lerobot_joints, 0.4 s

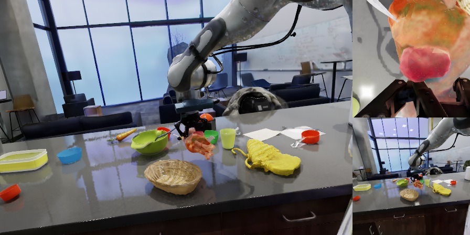R joints -12 12 7 -116 -2 125 33, 570 -57 114, -6 1 -100, 60 80 -3, 32. Camera 27 492 425, 73 -64 -25, -67 -73 -11
{"j1.pos": -11.9, "j2.pos": 11.5, "j3.pos": 6.6, "j4.pos": -116.0, "j5.pos": -2.3, "j6.pos": 125.0, "j7.pos": 32.8, "grip.pos": 38}

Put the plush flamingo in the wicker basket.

{"j1.pos": -8.2, "j2.pos": 11.6, "j3.pos": 10.5, "j4.pos": -113.3, "j5.pos": -4.3, "j6.pos": 117.4, "j7.pos": 26.1, "grip.pos": 0}
